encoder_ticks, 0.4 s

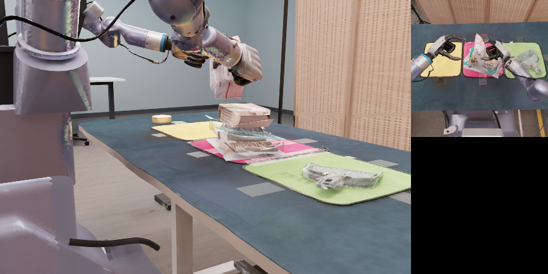R joints 32 -98 53 -104 -24 33 -30, 447 -1 227, 3 99 16, 100 -3 -2, 75, tips -41 79 127, -54 144 135, -60 80 103, -62 71 73, -74 69 56. L joints -20 -74 -52 -105 64 17 -18, 440 112 263, 3 -99 -12, 100 3 -2, 97, tips 4 60 143, 14 147 150, 30 78 108, 41 74 87, 54 72 71. Camera -102 -858 246, 48 85 -20, 87 -49 0
2412,931,2649,867,1771,2418,1711,75,-41,79,127,-54,144,135,-60,80,103,-62,71,73,-74,69,56,1824,1203,1454,855,2779,2241,1847,97,4,60,143,14,147,150,30,78,108,41,74,87,54,72,71

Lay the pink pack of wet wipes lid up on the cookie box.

2625,1080,2594,784,2034,2675,1597,29,-41,79,127,-54,144,135,-59,80,103,-62,71,73,-74,69,56,1827,1313,1492,871,2735,2226,1877,103,4,60,143,14,147,150,30,78,108,41,74,87,54,72,71
